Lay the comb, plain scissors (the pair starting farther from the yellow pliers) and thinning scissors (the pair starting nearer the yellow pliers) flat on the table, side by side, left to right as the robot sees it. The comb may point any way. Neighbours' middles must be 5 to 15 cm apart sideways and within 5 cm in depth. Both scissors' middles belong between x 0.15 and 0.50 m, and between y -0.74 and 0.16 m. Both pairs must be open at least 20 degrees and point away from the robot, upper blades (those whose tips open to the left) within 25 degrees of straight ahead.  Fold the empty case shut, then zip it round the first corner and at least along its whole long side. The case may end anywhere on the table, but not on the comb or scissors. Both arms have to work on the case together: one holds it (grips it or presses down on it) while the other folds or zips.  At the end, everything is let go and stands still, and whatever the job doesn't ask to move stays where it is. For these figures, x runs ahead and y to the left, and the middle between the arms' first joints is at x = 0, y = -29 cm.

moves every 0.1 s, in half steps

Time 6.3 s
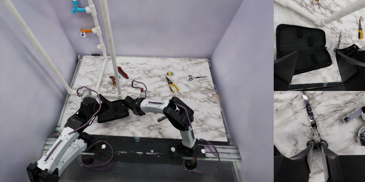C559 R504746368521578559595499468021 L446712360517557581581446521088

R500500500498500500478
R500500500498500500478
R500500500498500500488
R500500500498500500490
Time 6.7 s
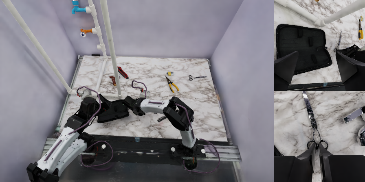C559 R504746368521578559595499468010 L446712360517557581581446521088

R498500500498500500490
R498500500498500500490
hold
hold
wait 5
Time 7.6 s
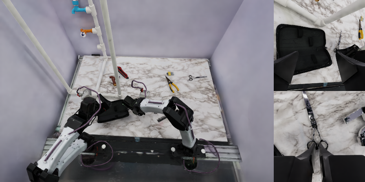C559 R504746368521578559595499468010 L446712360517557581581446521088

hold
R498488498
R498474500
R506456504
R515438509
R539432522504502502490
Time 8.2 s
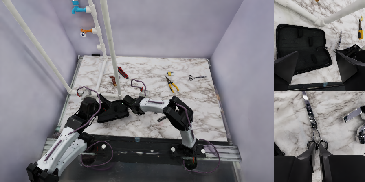C559 R504744367522580556595497468010 L446712360517557581581446521088

R562426534506506504490
R566428540508508504490
R582444531506508502490
R591462515504506498490
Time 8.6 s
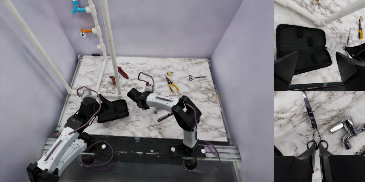C559 R513736373523579557593500463010 L446712360517557581581446521088

R597474506
R598472504504504500490
R592468505506504502490
R570472502508502504490
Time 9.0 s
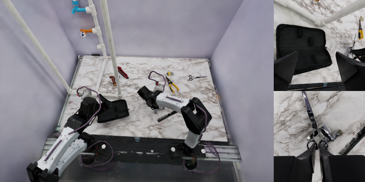C559 R528735372528580553591496459010 L446712360517557581581446521088

R570476498508502504490
R574482494508502504490
R564484494508502504490
R568484492508502504490
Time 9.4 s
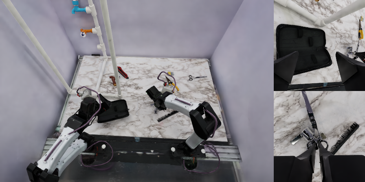C559 R539734370529580552590495456010 L446712360517557581581446521088

R568484490510502503490
R557490489510500503490
R565490484510502503490
R565492484510500503490
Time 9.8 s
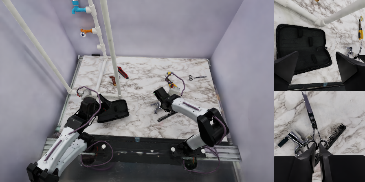C559 R548734367530580552589496454010 L446712360517557581581446521088

R553494487508500504490
R561494482508500502490
R561496478510500501490
R551500481508500502490
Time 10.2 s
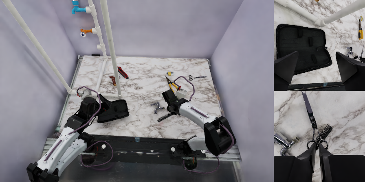C559 R558735362531580551588497452010 L446712360517557581581446521088

R557500479508500502490
R557502479508498502490
R547506481508498500490
R549508477508498500490
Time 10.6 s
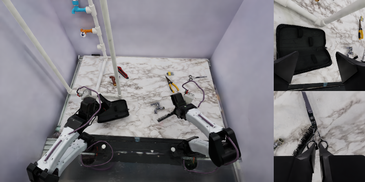C559 R568736357532580550586497449010 L446712360517557581581446521088

R543510481508496500490
R547516479508498500490
R539520484508498500490
R526520494510496499490
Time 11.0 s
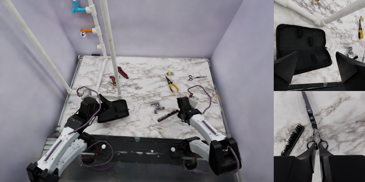C559 R575739352533581549585497448010 L446712360517557581581446521088

R518520501510496499490
R516516505510496499490
R509512512512496501490
R505510516512496501490
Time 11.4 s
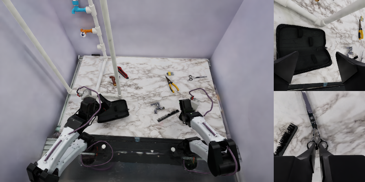C559 R577742350533581548586496449010 L446712360517557581581446521088

R503512516512498499490
R503514516512498499490
R503516514510498499490
R503512512510498499490
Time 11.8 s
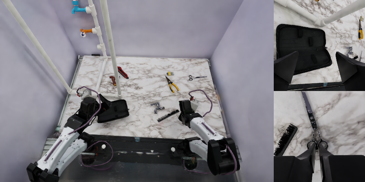C559 R577745351532580550586498449010 L446712360517557581581446521088

R503506512510500499490
R505504510508500500490
R504504508506500500490
R504502508506500500490
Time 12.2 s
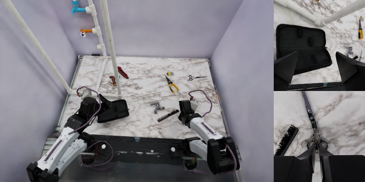C559 R577745351532580551586498449010 L446712360517557581581446521088

R504502506506500500490
R504502504
hold
hold
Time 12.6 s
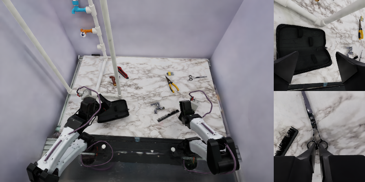C559 R577746352532579553586499449010 L446712360517557581581446521088

hold
hold
R500498500500500500540
R500498500500500500540
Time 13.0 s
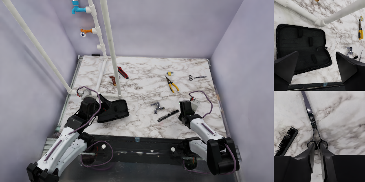C559 R577746352532579553586499449030 L446712360517557581581446521088

R500500500500500500540
R500500500500500500523
R500500500500500500519
R500500498500500500511
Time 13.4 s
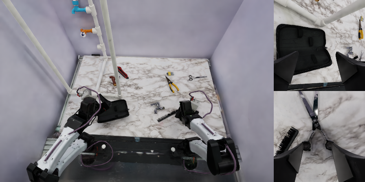C559 R577746352532578553586500449068 L446712360517557581581446521088

hold
hold
hold
hold
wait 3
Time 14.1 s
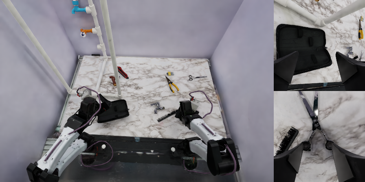C559 R577745352532578554586500449069 L446712360517557581581446521088

R500496498498500498490
R500492500498500498490
R500478500498500500492
R498464502
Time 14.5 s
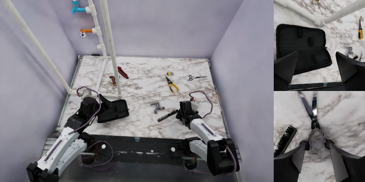C559 R577745351532579552586499449059 L446712360517557581581446521088

R501440510
R501424518
R512418533504504498500
R520424541502508498500
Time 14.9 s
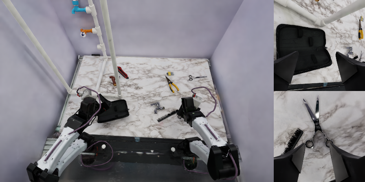C559 R578735354532577554586501448059 L446712360517557581581446521088

R529432554502512496500
R534438562502514496500
R534440572504514496494
R537440576506516496494
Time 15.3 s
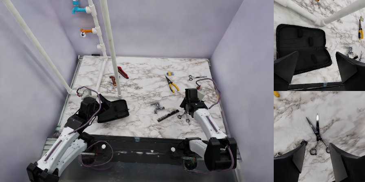C559 R582728362536577553582500443058 L446712360517557581581446521088

R539444582508516496493
R543448584508518494500
R534464560506514494500
R536464564508514494500
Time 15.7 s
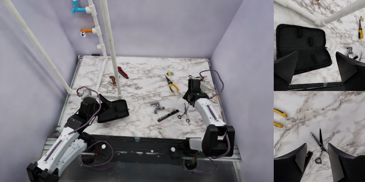C559 R587722374541576551578501437051 L446712360517557581581446521088

R538462570510516491500
R536464564510516493500
R540466574512518491495
R543468578512520491495
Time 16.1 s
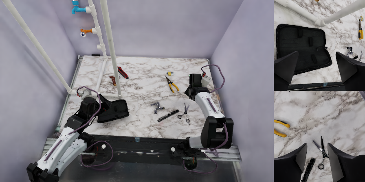C559 R591719381544575550575500433048 L446712360517557581581446521088

R536470568512518493500
R541472578514520493500
R543476578516522493500
R550476593516524491500
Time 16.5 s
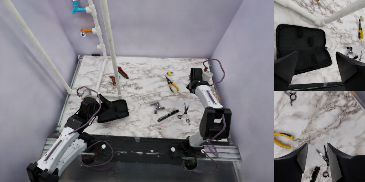C559 R595718391549573548570500429047 L446712360517557581581446521088

R554480601517526491500
R552484599517526491495
R554488597517526491495
R552492593517526491495
